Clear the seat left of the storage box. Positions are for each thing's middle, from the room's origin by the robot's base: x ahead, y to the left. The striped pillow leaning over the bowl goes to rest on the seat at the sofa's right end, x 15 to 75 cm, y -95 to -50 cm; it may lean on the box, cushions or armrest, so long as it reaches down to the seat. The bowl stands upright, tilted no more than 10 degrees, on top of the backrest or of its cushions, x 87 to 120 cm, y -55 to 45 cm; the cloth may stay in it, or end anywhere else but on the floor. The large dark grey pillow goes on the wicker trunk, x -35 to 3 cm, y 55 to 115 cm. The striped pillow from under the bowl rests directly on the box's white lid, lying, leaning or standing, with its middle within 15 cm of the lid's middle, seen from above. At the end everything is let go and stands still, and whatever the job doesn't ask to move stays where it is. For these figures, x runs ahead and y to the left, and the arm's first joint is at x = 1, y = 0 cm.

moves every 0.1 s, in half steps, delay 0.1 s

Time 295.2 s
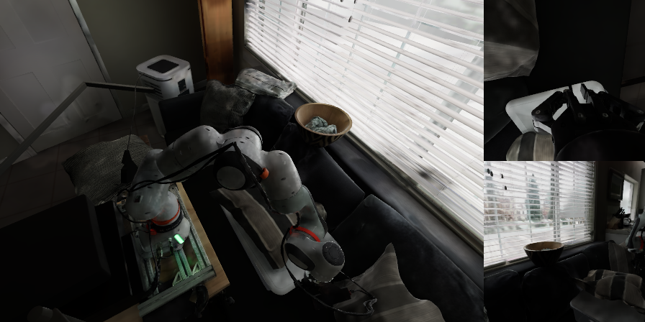C546 R562762321496600499403496477027e497612364

R522552490502498491500
R520546490502498491500
R518538491502500491500
R516532491502500491500
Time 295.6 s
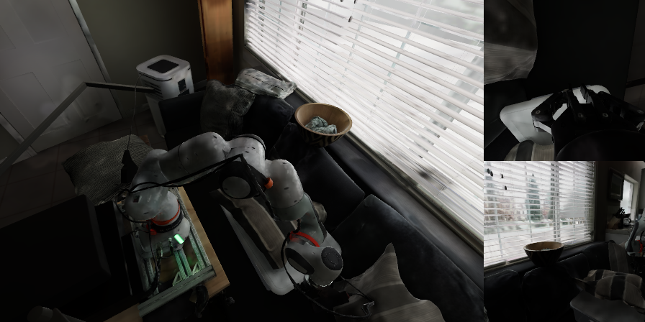C546 R563769321496600500403496476027e499618362

R514528492502500491500
R514526492500498492500
R515524494500498492500
R513524494500498492500
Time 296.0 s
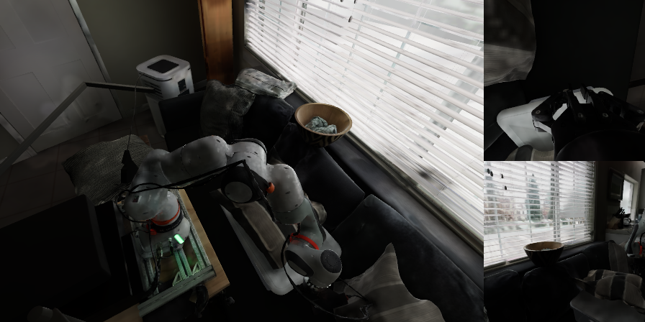C546 R563773320496600500403496477027e500621361

R513522494500498492500e503516482
R512516492502500491500e501512483
R512510490502500491500
R511504489500500492500
